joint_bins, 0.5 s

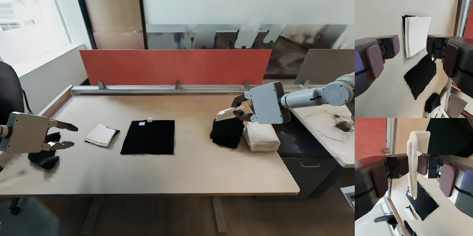R joints 154 -66 58 81 -136 75 95, 782 -295 268, 73 29 -62, -57 -23 -79, 17. L joints -110 -64 81 -109 -42 87 -78, 703 559 149, 66 -25 -71, 67 -24 71, 66. Torso joints 260. Base. Camera 56 2 766, 79 0 -61, 0 -100 0

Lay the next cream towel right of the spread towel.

131 77 111 81 89 93 141 42 125 122 124 129 132 133 133 164 128 128 128 128
